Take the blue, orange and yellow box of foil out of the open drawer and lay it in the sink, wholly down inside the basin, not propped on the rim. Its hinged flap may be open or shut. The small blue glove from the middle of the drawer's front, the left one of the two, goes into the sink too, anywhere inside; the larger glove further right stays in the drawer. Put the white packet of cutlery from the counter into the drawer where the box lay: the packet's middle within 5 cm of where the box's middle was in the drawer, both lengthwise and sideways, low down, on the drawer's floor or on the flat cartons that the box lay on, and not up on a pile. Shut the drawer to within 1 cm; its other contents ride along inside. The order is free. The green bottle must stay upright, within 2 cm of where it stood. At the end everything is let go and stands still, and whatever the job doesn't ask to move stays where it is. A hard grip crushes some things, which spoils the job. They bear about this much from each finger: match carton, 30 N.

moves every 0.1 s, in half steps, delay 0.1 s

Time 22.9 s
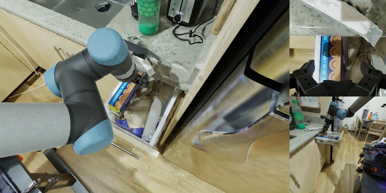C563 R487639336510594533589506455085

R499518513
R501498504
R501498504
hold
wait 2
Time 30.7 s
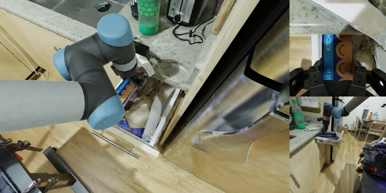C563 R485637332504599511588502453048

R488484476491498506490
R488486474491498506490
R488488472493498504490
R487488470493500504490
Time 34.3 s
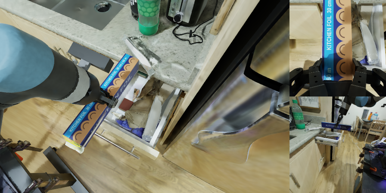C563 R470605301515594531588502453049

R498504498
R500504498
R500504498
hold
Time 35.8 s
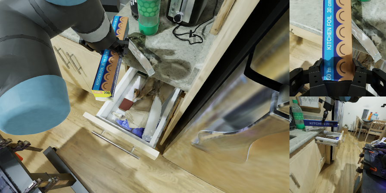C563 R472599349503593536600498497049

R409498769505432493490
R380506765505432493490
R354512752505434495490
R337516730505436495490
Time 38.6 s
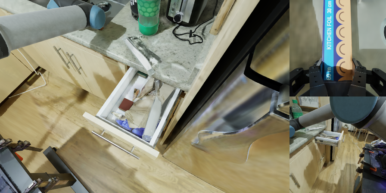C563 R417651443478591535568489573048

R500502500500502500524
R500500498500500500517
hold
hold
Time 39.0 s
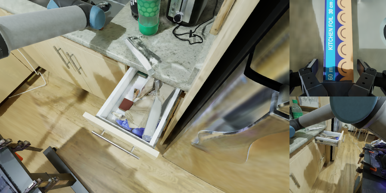C563 R417651443478591535568488572072

hold
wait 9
R507484494496506501500
R525440474488518501500
R546376442476538503500
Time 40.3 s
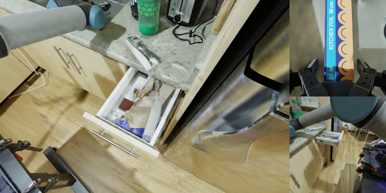C563 R418648441479592533570490570072

R563320408468554503500
R564288377462564503500
R556280356461566501500
R540294350463562500500
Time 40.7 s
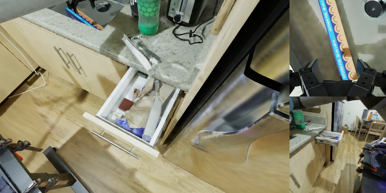C563 R429614422487598518591504542072

R525332367471552498500
R512390407481536498500
R504450456491518498500
R501490487498506498500
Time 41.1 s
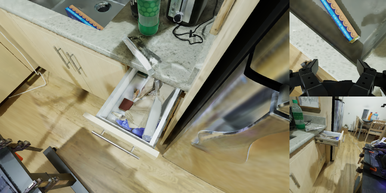C563 R432590403492599508598507518072

hold
hold
hold
hold
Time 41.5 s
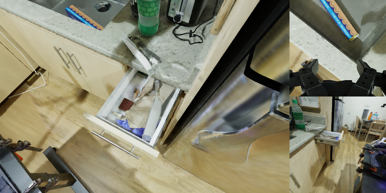C563 R433591403492599507598506518072

R514508489498504500500
R552530457494510499500
R604562409489520498500
R649592353483532498500
R673612303479540499500
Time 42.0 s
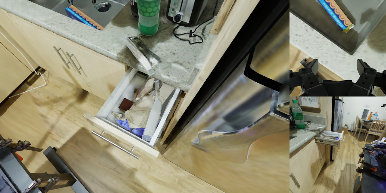C563 R447600390493600502600506507072

R673624260475546498500
R608582332484530500500
R589582316484530500500
R579590289482534500500
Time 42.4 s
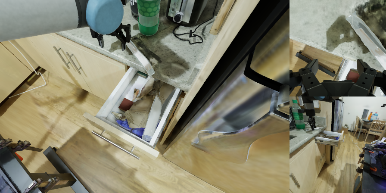C563 R470617357493599492599506486072

R570580310484530500500
R545570318484530502500
R525568314484528504500
R519584266480536504500
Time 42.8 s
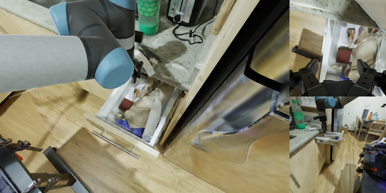C563 R480633318489598482593504465072

R504560321484528504500
R497536388490518502500
R497516449496508501500
R499504488
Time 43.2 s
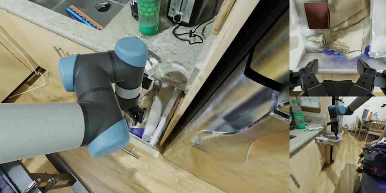C563 R480641294485596476588503453072

hold
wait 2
R492506502503500497493
R482510502505500497493
R474516504509500494487
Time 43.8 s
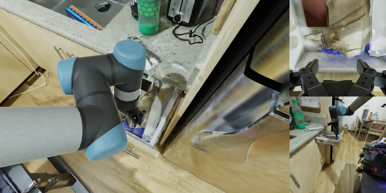C563 R479642294486597478588502453065

R473516506509500496493
R477518505509500496491
R480518502507500496500
R487520499
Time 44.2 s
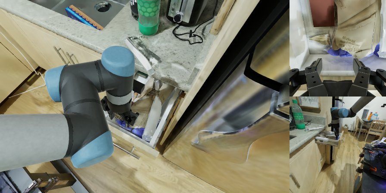C563 R475645295488598483588502452055

R491522498
R503518495
R509514494
R513508493
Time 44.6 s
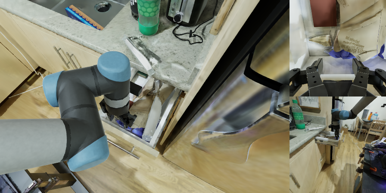C563 R475648294489598484588502452055

R515506493
R515506493
R517506492
R511510495
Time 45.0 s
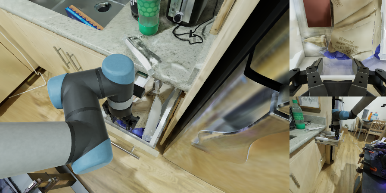C563 R477648293489598484588502452055

R509514496
R504516499
R504514499
R502512500
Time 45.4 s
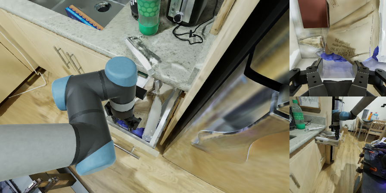C563 R478650293489598484588502452055

R502514500
R502512500
R500512500
R500512500
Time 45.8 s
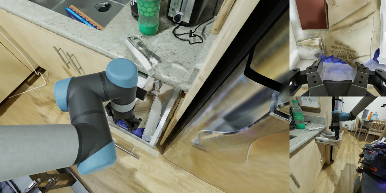C563 R478652293489598484588502452055

R500512500
R498512498
R498510498
R498510498
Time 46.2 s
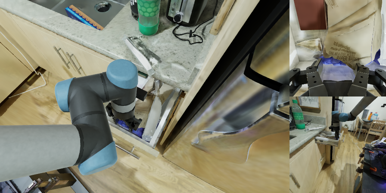C563 R478653293490598484588502452055

R500510500
R500510500
R498510498
R498510498
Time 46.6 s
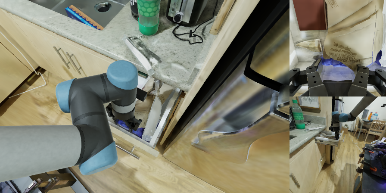C563 R478654293489598484588502452055

R498510498
R500510500
R500510500
R500510498
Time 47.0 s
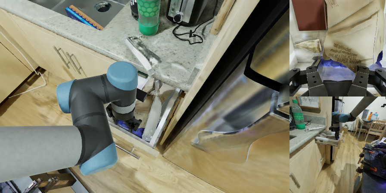C563 R478655293489598484588502452055

R500508498
R500506500
R498506500
R498506500
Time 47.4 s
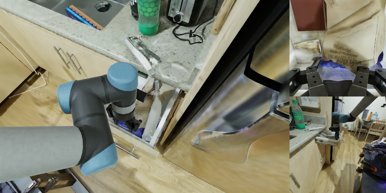C563 R478655293489598484588502452055

hold
hold
hold
hold
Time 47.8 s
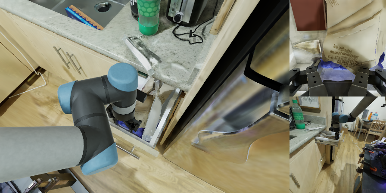C563 R478656293489598484588502452055

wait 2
R500498500500500500460
R500498500500500500460
R500500500500500500460
R500500500500500500460
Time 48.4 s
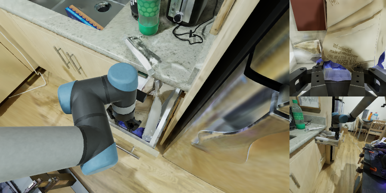C563 R478656293489598484588502452040

R500498500500500500460
R500498500500500500460
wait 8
R500488500
R498478500
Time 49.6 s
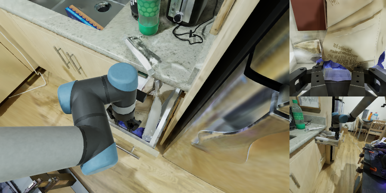C563 R478655293489598484588502452040

R498470500
R498470502
R498468502
R499468504
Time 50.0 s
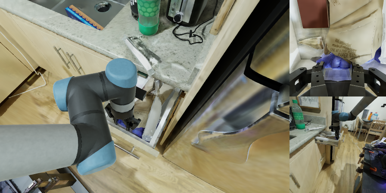C563 R478650293489598484588502453040

R499468504
R499470506
R499468506
R500468508
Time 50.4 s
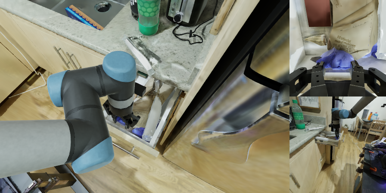C563 R477645294489598484588502453040

R499468506
R499470506
R499480504
R501490504
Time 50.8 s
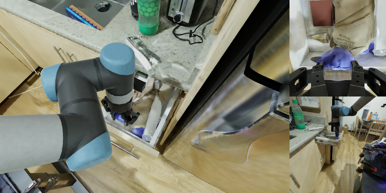C563 R477640295489598484588502453040

hold
hold
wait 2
R498492525502500498490
R490468592510496490490
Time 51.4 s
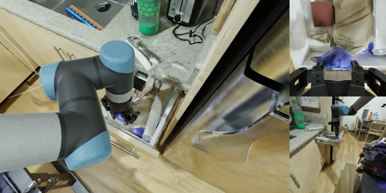C563 R477639295489598484588502453040

R472432685520494481490
R441394764534490476490
R449420692523494485490
R418406707529492485490
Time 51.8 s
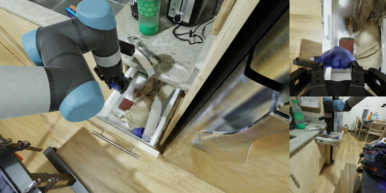C563 R469625333502600499591498458040

R382388723534490486490
R393400699530490489490
R381404671527490494490
R384414641524492497490
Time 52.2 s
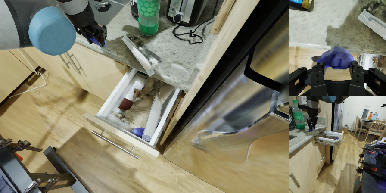C563 R453609363507599515592499462040

R377412643526490496490
R440458563512496499490
R485490516
hold
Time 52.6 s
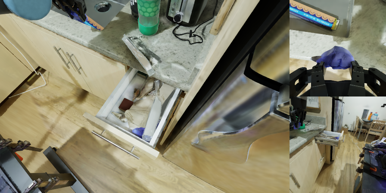C563 R437598381507596526594502466040

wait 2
R504504509
R515512531502500500490
R527526566
R539546600504498499490
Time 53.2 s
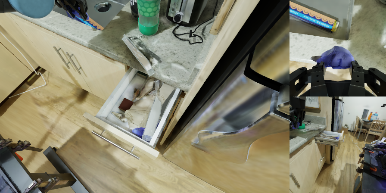C563 R439599386508596527594502466040

R545566627503498497490
R547586643505498497490
R543606652505498497490
R535624654508498498490
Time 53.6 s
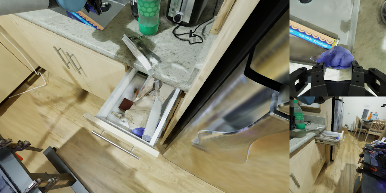C563 R448612410509595531594501467040

R523638649508498498490
R510644635506498499490
R500644619506498499490
R493636598
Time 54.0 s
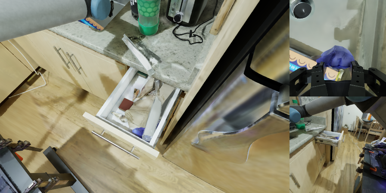C563 R451636436510593535595502468040

R489620576504498499490
R488596554
R489566531502500500490
R494534512
